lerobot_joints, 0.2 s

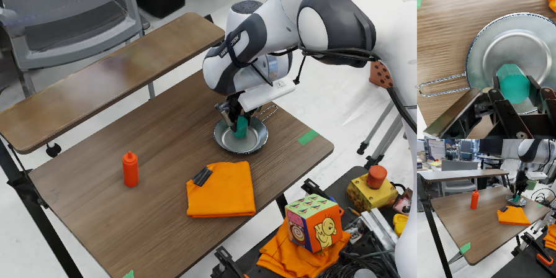R joints -10 43 -4 -106 4 148 -10, 614 -143 39, -1 1 -100, 11 99 1, 37. Camera -71 518 1030, 52 -42 -74, -63 -77 0
{"j1.pos": -9.8, "j2.pos": 43.4, "j3.pos": -3.6, "j4.pos": -105.5, "j5.pos": 4.5, "j6.pos": 148.3, "j7.pos": -9.7, "grip.pos": 42}

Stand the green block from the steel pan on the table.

{"j1.pos": -8.2, "j2.pos": 37.8, "j3.pos": -4.4, "j4.pos": -107.4, "j5.pos": 3.9, "j6.pos": 144.9, "j7.pos": -8.3, "grip.pos": 0}
